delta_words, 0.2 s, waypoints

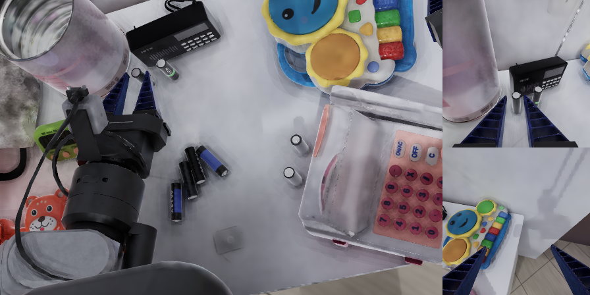R 67 684 359, -33 59 74, 91 0 41, 103. L -367 790 321, 4 27 96, 100 0 -4, 29. Camera 835, -29 92 25, 95 30 0

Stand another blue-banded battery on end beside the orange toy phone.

L right 3 up 8 near 11 cw 1 open 1
